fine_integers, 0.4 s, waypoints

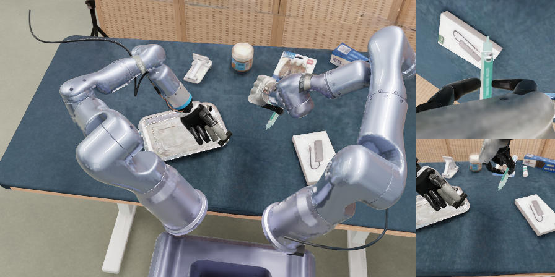R 415 -71 166, 14 -57 -81, 66 66 -35, 14, tips 16 98 103, 5 114 138, -6 84 88, -24 75 84, -40 78 72. L 312 61 139, -57 -82 -7, 34 -16 -93, 14, tips -17 96 108, -5 113 140, 6 79 94, 21 77 75, 36 81 62. Camera -469 -31 1137, 61 11 -78, 17 -99 0
41493,-7075,16578,9090,25371,-7355,1391,1613,9839,10310,491,11382,13834,-554,8368,8844,-2428,7495,8357,-4002,7755,7183,31242,6057,13858,-10346,-19291,20289,1418,-1724,9619,10836,-517,11296,13998,570,7888,9384,2117,7670,7540,3556,8124,6177

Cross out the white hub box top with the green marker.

42139,-3415,18463,10141,26665,-7451,0,1614,9839,10309,491,11343,13818,-554,8368,8842,-2428,7495,8357,-4002,7756,7183,31578,5808,13972,-10346,-19288,20290,0,-1723,9613,10856,-515,11250,13979,570,7888,9384,2117,7670,7540,3556,8124,6177
